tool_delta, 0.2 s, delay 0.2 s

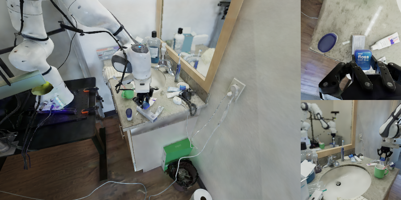R -30 583 574, 2 100 5, 69 -5 72, 42. Camera 658, 0 69 72, 100 -1 0

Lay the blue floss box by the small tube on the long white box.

R494497510500500499460
